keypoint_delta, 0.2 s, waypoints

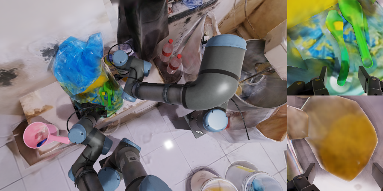R -114 984 318, 0 100 0, 91 0 41, 88. L -275 934 97, 3 89 45, 100 0 -6, 51. Camera 1224, 0 98 19, 100 0 0

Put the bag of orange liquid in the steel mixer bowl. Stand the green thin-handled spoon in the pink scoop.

R499515504500500498499501500 L502528505495500501504501499
